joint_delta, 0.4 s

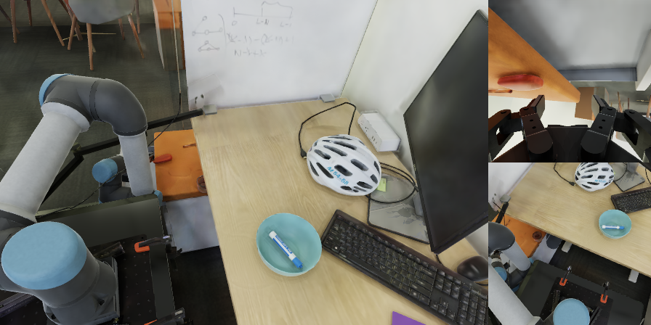R joints -115 -11 108 -244 -96 175, 619 -170 -188, 71 -45 -54, 45 88 -13, 62. Camera -326 -231 740, 62 -28 -73, -32 -94 8

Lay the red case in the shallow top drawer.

R498503494468324707501
